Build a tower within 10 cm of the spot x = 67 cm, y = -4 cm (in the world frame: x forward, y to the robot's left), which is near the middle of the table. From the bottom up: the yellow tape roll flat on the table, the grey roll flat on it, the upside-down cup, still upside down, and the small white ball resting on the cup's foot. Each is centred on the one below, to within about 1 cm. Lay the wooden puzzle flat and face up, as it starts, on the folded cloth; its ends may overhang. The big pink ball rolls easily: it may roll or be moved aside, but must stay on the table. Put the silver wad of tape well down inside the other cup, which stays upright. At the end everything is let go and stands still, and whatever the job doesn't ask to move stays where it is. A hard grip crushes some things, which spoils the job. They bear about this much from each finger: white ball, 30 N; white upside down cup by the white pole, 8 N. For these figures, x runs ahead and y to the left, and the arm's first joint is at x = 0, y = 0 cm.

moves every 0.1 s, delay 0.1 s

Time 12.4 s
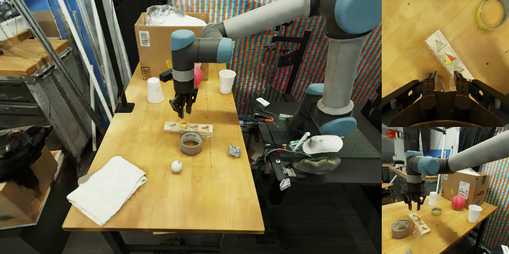C542 R495633412500600500568500573034

R497520419
R498521440
R499516462
R499511478
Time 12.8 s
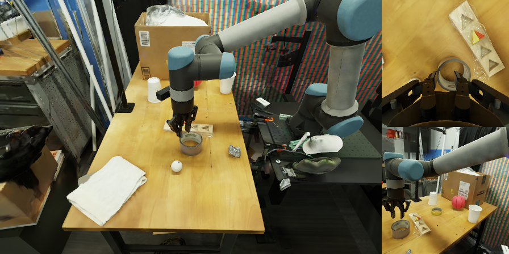C542 R494638389500600500568500573034

R499506489
R499503495
R499501497
R499501498
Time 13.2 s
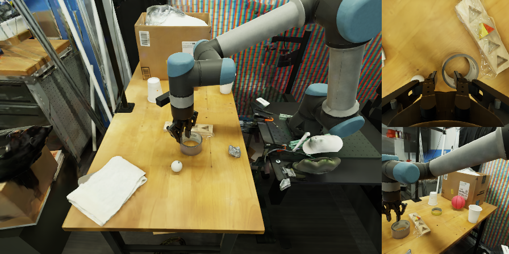C542 R494640387500600500568500573034

hold
hold
hold
hold
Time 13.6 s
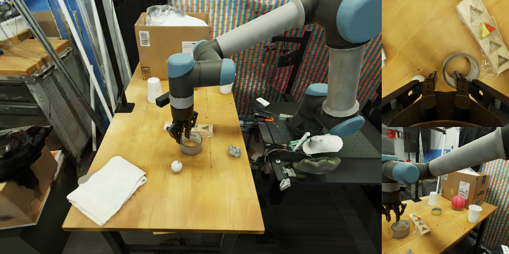C542 R494640386500600500568500573034

hold
R500503501
R499506500
R499509500
R499512500
R500514500
R500516499
R501517499
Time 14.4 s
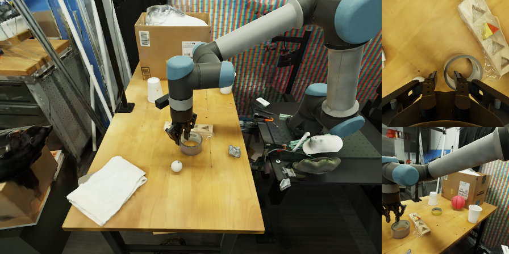C542 R493642386500600500568500573034

R501517499
R501517499
R501517500
R501517500
